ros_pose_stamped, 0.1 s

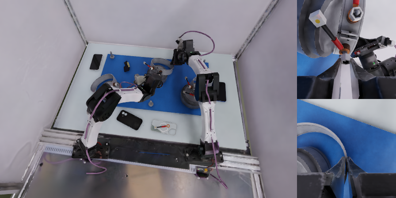R 602 -156 59, 58 44 -69, 29 -90 -33, 5. L 461 -66 112, 91 -12 -39, 40 3 92, 15. Camera -149 -25 937, 47 3 -88, 3 -100 -1
right_pose: {position: {x: 0.6022, y: -0.1560, z: 0.0595}, orientation: {x: -0.915, y: -0.079, z: -0.335, w: 0.210}}
right_gripper: {position: 0.0048}
left_pose: {position: {x: 0.4608, y: -0.0664, z: 0.1125}, orientation: {x: 0.604, y: 0.574, z: 0.345, w: 0.432}}
left_gripper: {position: 0.0153}

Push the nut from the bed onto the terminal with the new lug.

right_pose: {position: {x: 0.6010, y: -0.1525, z: 0.0597}, orientation: {x: -0.915, y: -0.084, z: -0.334, w: 0.210}}
right_gripper: {position: 0.0000}
left_pose: {position: {x: 0.4600, y: -0.0643, z: 0.1009}, orientation: {x: 0.622, y: 0.570, z: 0.345, w: 0.410}}
left_gripper: {position: 0.0000}
